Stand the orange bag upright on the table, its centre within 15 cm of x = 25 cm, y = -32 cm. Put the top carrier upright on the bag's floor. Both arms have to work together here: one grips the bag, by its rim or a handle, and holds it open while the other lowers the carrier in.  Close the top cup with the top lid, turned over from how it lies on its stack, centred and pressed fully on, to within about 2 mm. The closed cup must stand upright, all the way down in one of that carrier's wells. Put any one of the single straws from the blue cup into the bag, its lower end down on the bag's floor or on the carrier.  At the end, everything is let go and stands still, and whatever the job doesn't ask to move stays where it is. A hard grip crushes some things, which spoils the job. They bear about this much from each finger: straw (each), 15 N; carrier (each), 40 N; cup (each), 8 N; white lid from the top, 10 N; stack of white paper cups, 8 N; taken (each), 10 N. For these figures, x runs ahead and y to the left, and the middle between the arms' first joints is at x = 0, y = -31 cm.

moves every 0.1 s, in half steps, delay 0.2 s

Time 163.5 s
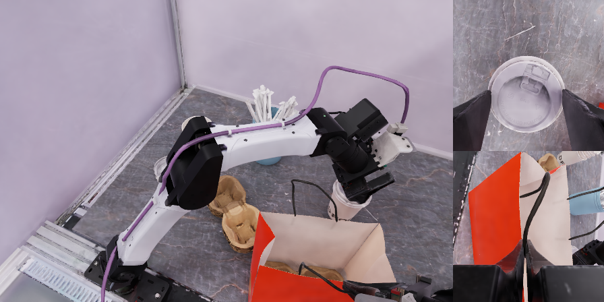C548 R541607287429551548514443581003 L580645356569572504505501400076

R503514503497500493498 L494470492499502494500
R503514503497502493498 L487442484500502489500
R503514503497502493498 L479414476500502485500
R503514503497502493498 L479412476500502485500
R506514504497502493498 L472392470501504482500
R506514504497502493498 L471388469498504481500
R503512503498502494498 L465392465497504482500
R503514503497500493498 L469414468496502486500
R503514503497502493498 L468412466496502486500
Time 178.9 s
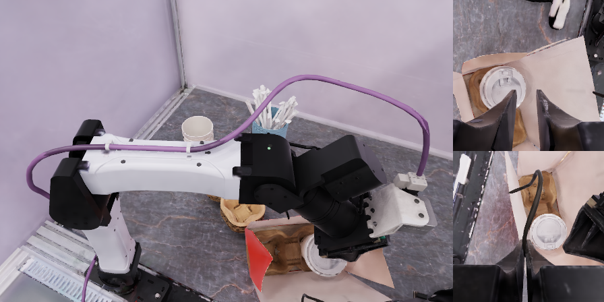C548 R543615283433562542510451587003 L555616304575565487481502402022

R484456529522498510498 L503424507497496499500
R484454529522498510498 L509446505
R483450531524498511498 L517476530497492503500
R480448530523500514498 L522506556497484508500
R479448528521500515498 L532508580496478506500
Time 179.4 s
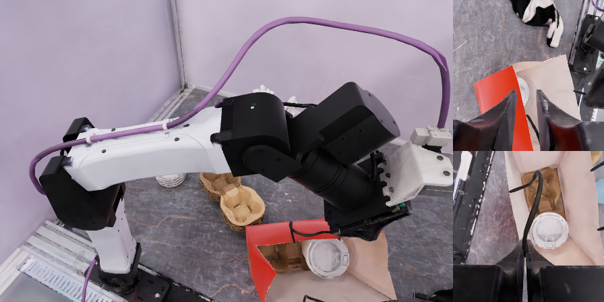C548 R544617283434563541509452587003 L556598304581558487482503402022

R480450526520500516498 L528504562497484503500
R482452523518502516498 L518494562497486499500
R483456516516500517498 L510488565497488499500
R485462511511500517498 L509482583498484496500
R487468505508498514498 L510486565497490497500
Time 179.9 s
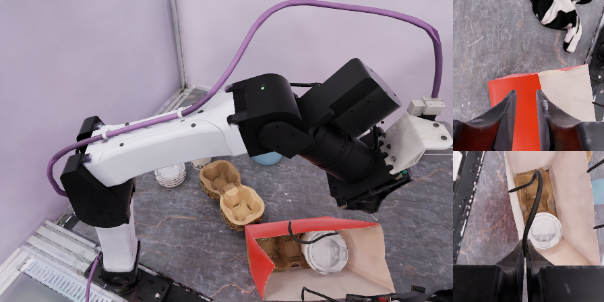C548 R543615285435561544509448585003 L559597316581559496493503400022

R489474500505498511498 L496492556497496499500
R492484497503498507498 L482494551497502499500
R496494495 L470488563497502499500
R498502494 L473488548
R498504494 L463490546498506496500
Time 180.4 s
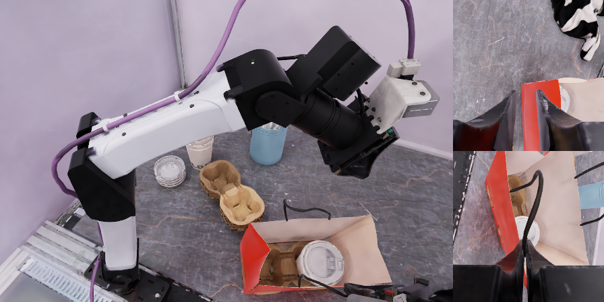C548 R542610287432555548512443582003 L558594331583556503503502400022

R498506494 L457492542499508492500
R498506496 L448496552500508489500
R499506498 L463494546502506488500
R501506497 L474494546503508486500
R502506499 L478500546503510486500
